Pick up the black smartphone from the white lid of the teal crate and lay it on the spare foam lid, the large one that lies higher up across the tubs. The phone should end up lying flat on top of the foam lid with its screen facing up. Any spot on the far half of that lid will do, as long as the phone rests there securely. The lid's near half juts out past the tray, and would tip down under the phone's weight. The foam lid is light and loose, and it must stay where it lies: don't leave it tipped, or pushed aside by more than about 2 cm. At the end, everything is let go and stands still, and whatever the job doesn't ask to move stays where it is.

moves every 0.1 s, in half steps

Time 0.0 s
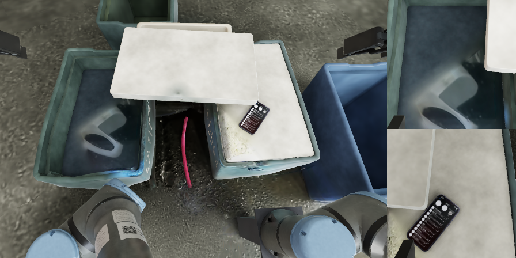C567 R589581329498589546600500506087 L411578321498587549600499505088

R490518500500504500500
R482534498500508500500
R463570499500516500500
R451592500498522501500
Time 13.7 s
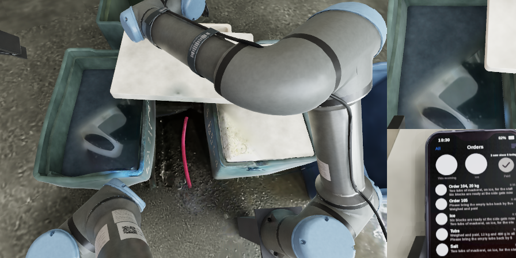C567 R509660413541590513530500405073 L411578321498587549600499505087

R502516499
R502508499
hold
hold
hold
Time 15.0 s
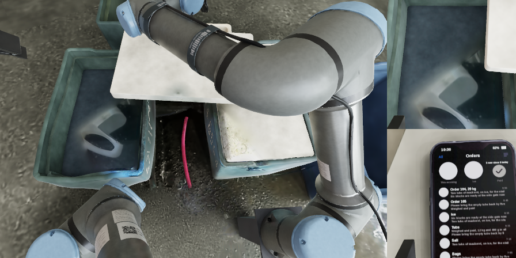C567 R508652412541590512530499405086 L411578321498587549600499505087

R478412493
R484434494
R490468497
R493484497
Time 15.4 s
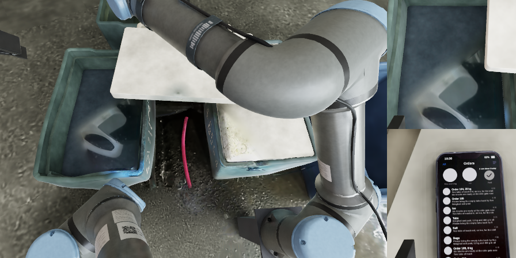C567 R506642412541590512530499405086 L411578321498587549600499505087

hold
hold
hold
hold
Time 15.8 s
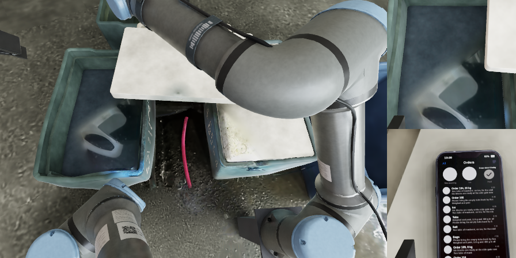C567 R506642411541590512530499405086 L411578321498587549600499505087

hold
hold
hold
hold
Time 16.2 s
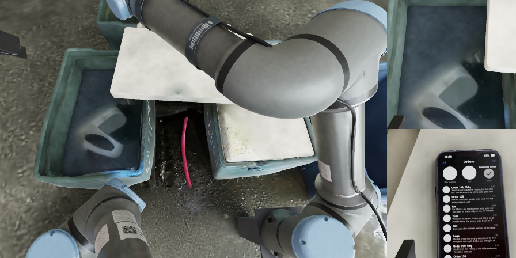C567 R505642411541590512530499405086 L411578321498587549600499505087

hold
hold
hold
hold
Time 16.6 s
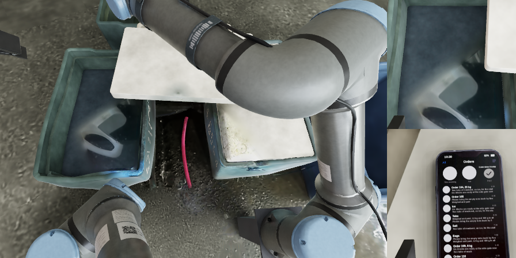C567 R505642411541590512530499405086 L411578321498587549600499505087

done
